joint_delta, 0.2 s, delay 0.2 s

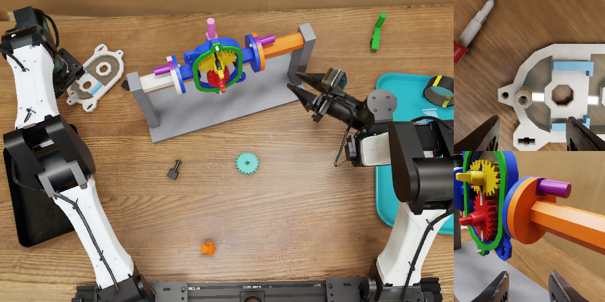R joints 1 123 47 81 -56 -4, 448 -100 163, 53 84 6, 83 -54 14, 30. L joints 20 146 135 -66 -5 -29, 511 451 74, 20 15 -97, 75 -66 5, 48. Camera 30 42 908, 33 2 -94, -2 -100 -2

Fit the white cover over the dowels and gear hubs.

R501500502499497502501 L505519457545501510501
